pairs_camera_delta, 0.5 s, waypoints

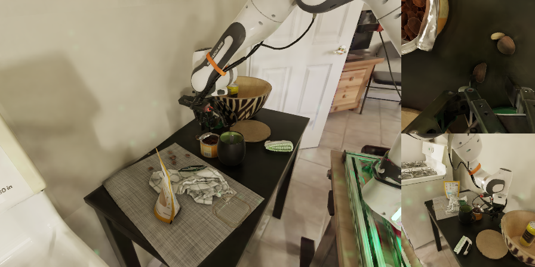R 29 -18 982, 5 85 53, -75 -32 58, 41. Camera 542, -4 -84 -54

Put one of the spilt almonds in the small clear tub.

position x=+6 y=-2 z=-19 rotation rx=+0.2 ry=+2.9 rz=+1.6 grip=-1
